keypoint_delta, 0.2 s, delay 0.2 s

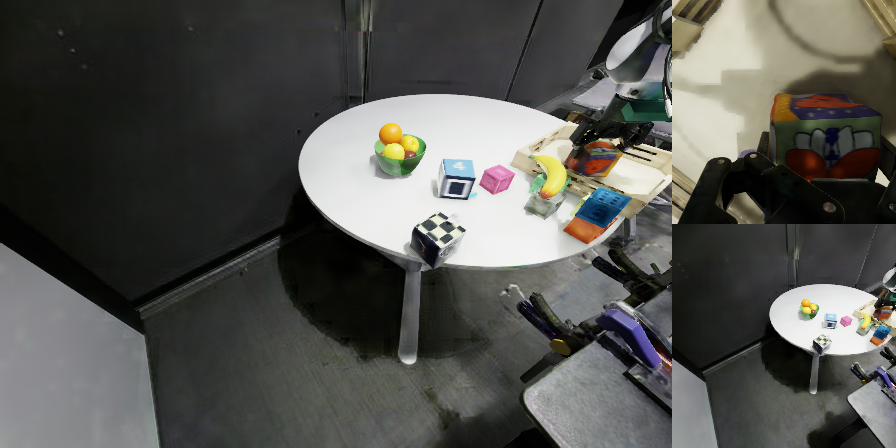R 677 440 631, -1 100 -1, -98 -1 19, 88. Camera 487, -6 71 70, 100 8 0

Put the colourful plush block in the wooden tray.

R501462500502500503502501503
